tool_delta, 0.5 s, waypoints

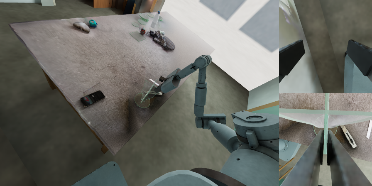R 313 526 440, -21 97 11, 48 0 88, 5. L -407 968 -186, -19 95 26, 86 3 52, 88. Base. Head -37 60. Camera 719, 28 77 57, 94 -34 0

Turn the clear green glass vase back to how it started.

R503487499488501546495 L500500500 B500500500 E500500
